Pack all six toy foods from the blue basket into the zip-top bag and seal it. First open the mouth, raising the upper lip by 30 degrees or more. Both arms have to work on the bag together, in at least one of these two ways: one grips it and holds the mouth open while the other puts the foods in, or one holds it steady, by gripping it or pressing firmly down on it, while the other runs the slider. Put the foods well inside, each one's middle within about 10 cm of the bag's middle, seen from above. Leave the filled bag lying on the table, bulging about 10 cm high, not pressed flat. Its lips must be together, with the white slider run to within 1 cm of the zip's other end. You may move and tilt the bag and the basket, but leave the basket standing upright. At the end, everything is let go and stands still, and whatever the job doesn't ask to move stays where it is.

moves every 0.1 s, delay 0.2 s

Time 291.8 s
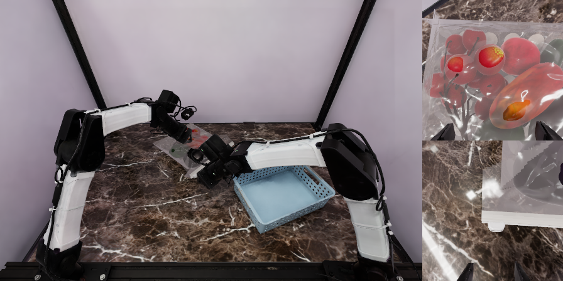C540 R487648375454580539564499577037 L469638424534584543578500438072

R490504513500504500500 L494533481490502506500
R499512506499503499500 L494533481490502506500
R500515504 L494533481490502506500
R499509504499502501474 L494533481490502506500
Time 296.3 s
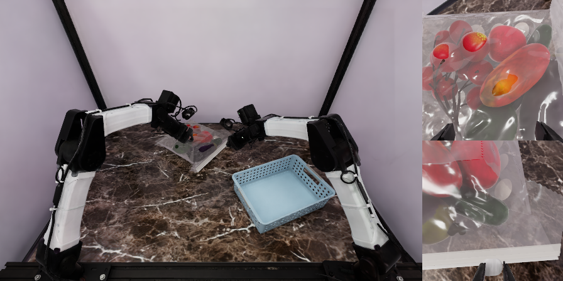C540 R517651427451575544568501574016 L470638425536582544577500437072

R517506494495500494500 L490531477488500508500
R517505494495500494500 L490531477488500508500
R515505493496500495500 L489531478488500508500
R511505493496500496500 L489531478488500508500
R508505492496500496500 L488531478488500508500
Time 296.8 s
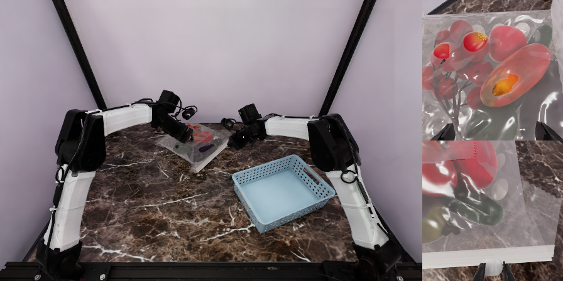C540 R519651427452576544568500574016 L471638425537582544577500436072

R506505491496500497500 L488531478488499508500
R505504491496500497500 L488531478488499508500
R504504491496500497500 L488531478488499508500
R504504491496500497500 L488531478488499508500
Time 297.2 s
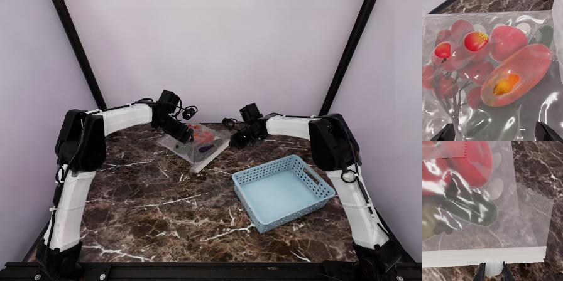C540 R520651428453576544567499574016 L471638425537582544577500436072

R502503493496500498504 L486534477488499508500
R500502495496501498500 L485537475488499508500
R504502500496501498500 L485537475488499508500
R507502505497500499500 L485537475488499509500
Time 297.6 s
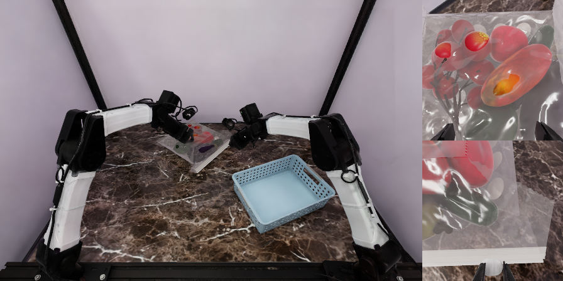C540 R521651427453577543567499574016 L471638425537582544577500436072

R509503510 L485537476487499509500
R511504512 L484537476487499510500
R508504509 L484537476486499510500
R505504506 L484537476486499510500
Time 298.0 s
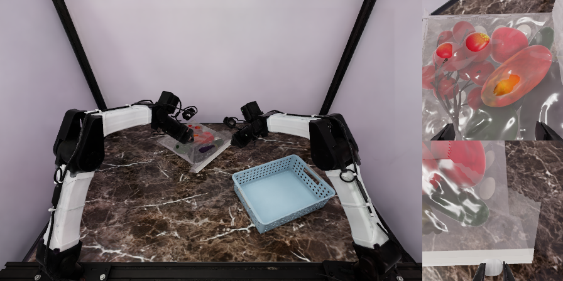C540 R524651431455579542568499574016 L471638425538581544576500435072

R503504504 L484537476486498510500
R502504504 L484537476486498510500
R500504503 L484537476486498510500
R502504505 L484537476486498509500
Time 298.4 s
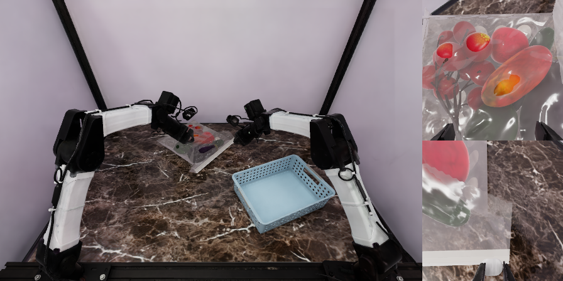C540 R526651432456579542568499574016 L471638425538581544576500435072

R504504507 L484537476486498509500
R505504509 L484537476486498509500
R505503509 L484537476486498510500
R504503509 L484537476486498510500
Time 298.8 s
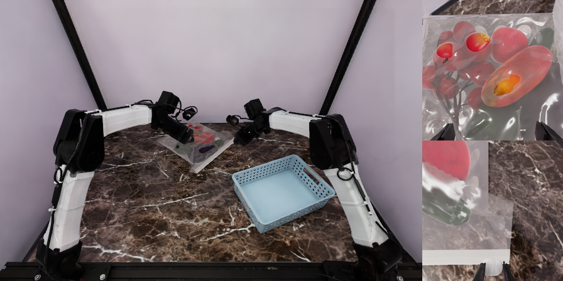C540 R526651432455580540566500575015 L472638425538581544576500435072

R504503508 L484537476486498510500
R504503508 L484537476486498510500
R504503508 L484537476486498510500
R504503508 L484537476486498509500
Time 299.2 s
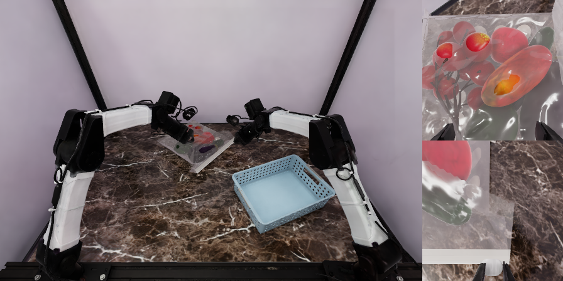C540 R526651432454580539565501576015 L472638425538581544576500435072

R503503508 L484537476486498509500
R503502508 L484537476486498509500
R503502507500503500500 L485537476486498510500
R502502506500503500500 L484537476486498510500
R502502505500504500500 L484537476486498510500
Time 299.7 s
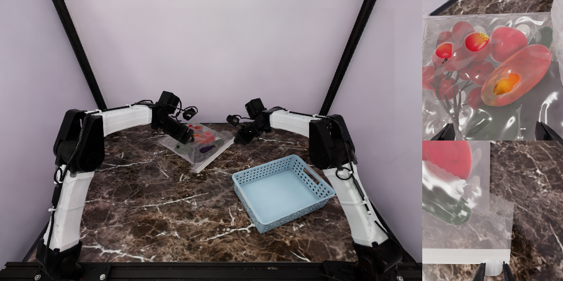C540 R526651433453580538564501576015 L472638425539581544576500435072

R502503505501504500500 L484537476486498510500
R502503505501504500500 L484537476486498510500
R502502504501504500500 L484537476486498510500
R502501503501504500514 L483537476486498510500
R501499502501504500509 L483537476486498510500
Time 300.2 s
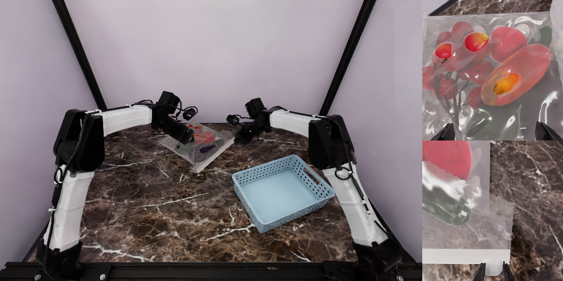C540 R527651433453580538565501576016 L472638425539581544576500435072

R501497500501503500522 L484537476486498509500
R497495496501500499513 L484537476486498510500
R503485492502499499510 L484521476486498510500
R504474487502497500500 L484505476486498510500
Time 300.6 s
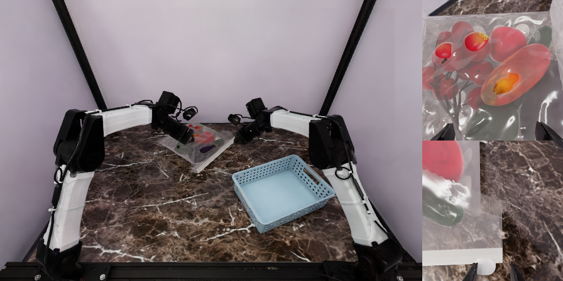C540 R529652435456580540569502572039 L472638425539581544576500435072

R509462480503496502512 L483491474486498510500
R508442476507495505512 L484477474489498508500
R498418468513491511530 L484465469493498506507
R483418476515489512523 L489466478498498503506
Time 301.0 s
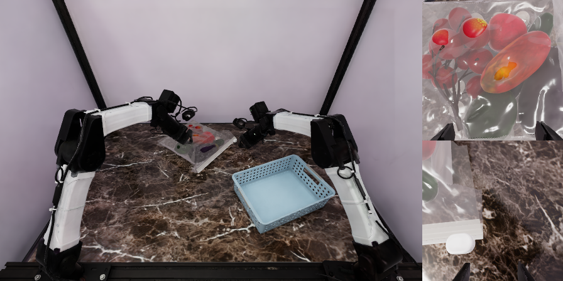C540 R539657431462585537573503568050 L469638420533588535576498435072

R472430485515488512515 L494463489503498501500
R470434482516486514500 L495445487507498498500
R476440468514485515522 L493433475509498497509
R481430455515485517522 L490423461510499497509
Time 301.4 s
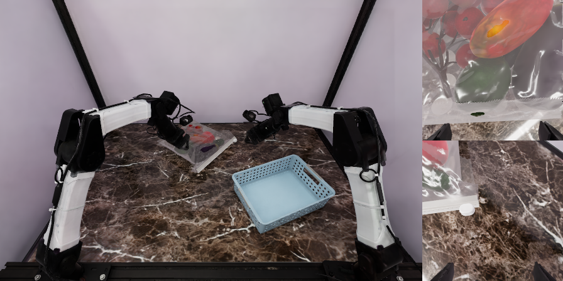C540 R543643427458579545574501568076 L465639412527593525577495436080

R477424468517485516515 L493430468511499497514
R473429483517486515500 L498443483511499497508
R470447492514487511500 L498458491509498497505
R471469489509487508500 L496471490506498499500
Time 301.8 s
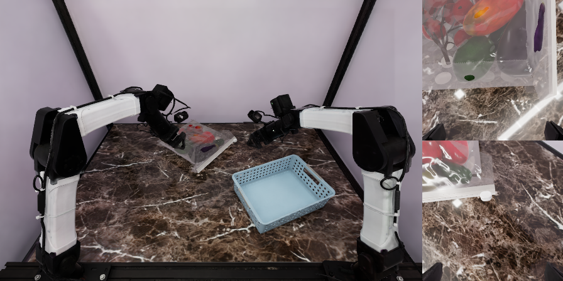C540 R544632420452573549572501569094 L463625403529591529576496435094

R472475486507487507500 L495471486505498499500
R472475486507487507500 L495463486507498498500
R476476487506489506500 L497458489509498497500
R479477489505491505500 L498458491510498496500
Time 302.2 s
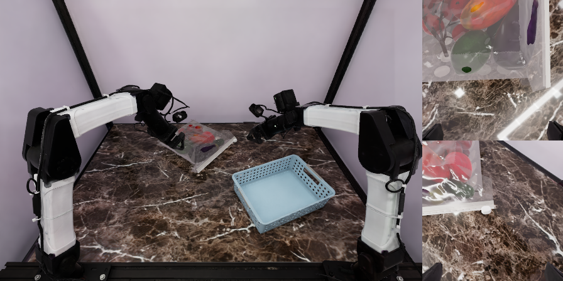C540 R543630420449570550570501571094 L462626399527593526576495435094

R484480492504493504500 L498462492509498497500
R492489496502496502500 L498466492509498497500
L498467493508498498500
R502504501 L498467493508498497500
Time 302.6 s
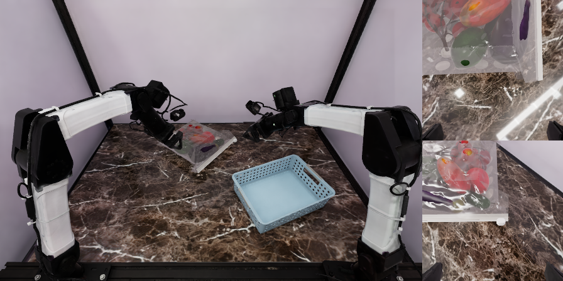C540 R537623417441564549564500577094 L461622397528592527576496435094

R503505502 L499467497509498497500
R503505502 L499468499509498497500
R502504502 L500470500509499497500
R502504502 L500471500509499497500
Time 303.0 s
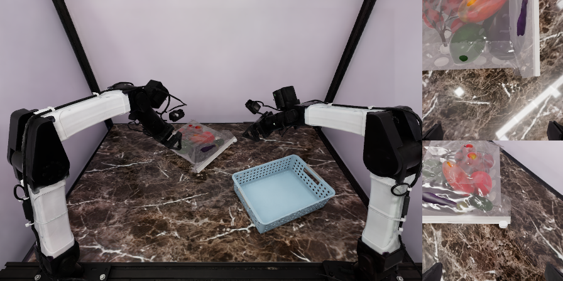C540 R537623417441564548563500577094 L460621395528592527576496436094

R502504502 L500471500509499497500
R502504502 L500471500509499497500
R502504501 L500472501509499497500
R502504501 L501478502507499497500
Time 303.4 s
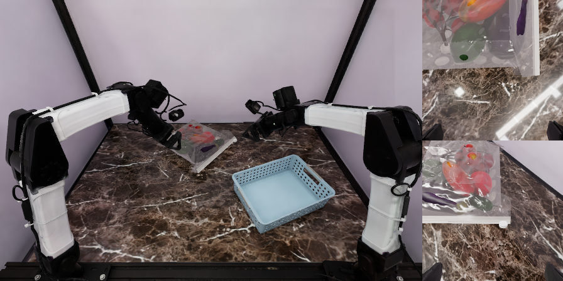C540 R537623417441564548563500577094 L460619394528592528577496436094

R502503502 L501489504504499498500
R502503502 L502499505
R501502502 L502504504
R501502502 L502504503
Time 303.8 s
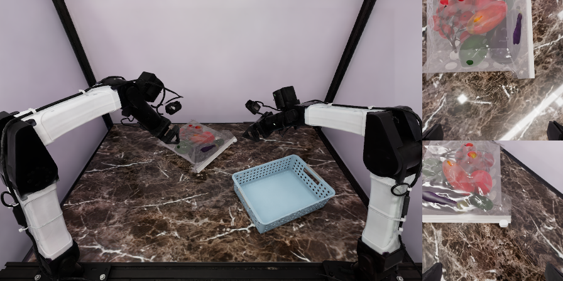C540 R537624417441565548563501577094 L460613394530589534577498436094

L501505503
L501505502
L501505502
L501505501
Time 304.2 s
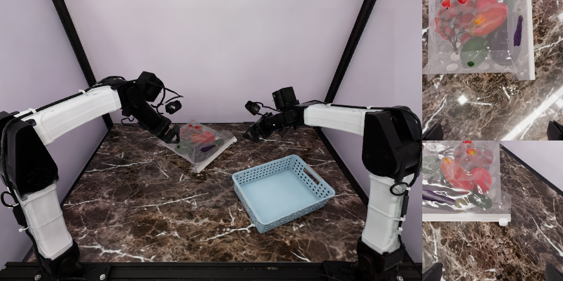C540 R537624417442565548564500577094 L460612395530589535577499436094

L501504501
hold
hold
L500498500
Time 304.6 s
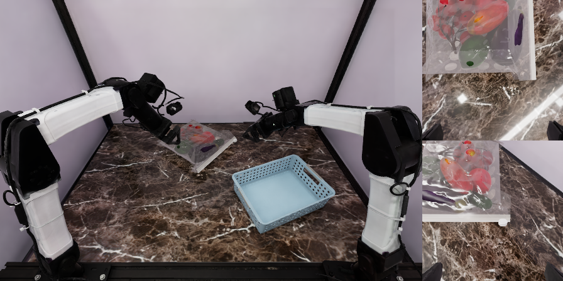C540 R537624417442565548564500577094 L460614395530589534577498436094

L500498500
L500498500
L500498500
L500498500
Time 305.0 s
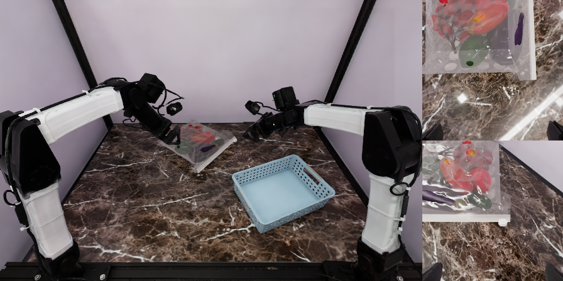C540 R537624417442565548564500577094 L460614395530589534577498436094

L500498500
L500498500
L500498500
L500498500
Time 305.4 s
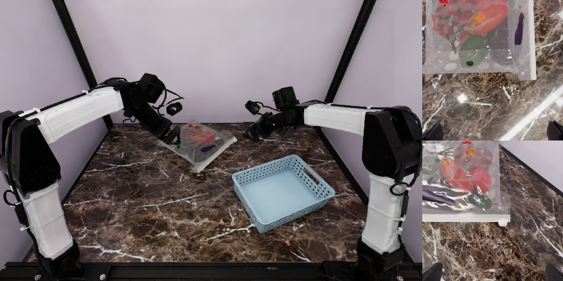C540 R537624417442565548564500577094 L460614395530589534577498436094

L500498500
hold
hold
hold
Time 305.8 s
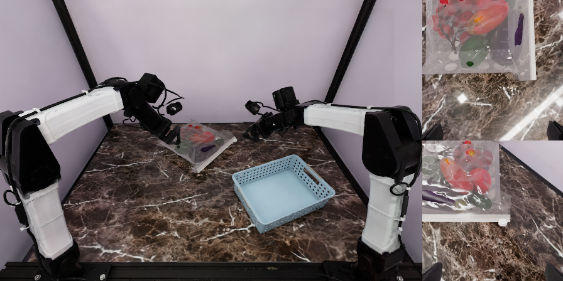C540 R537624417442565548564500577094 L460614395530589534577498436094

done
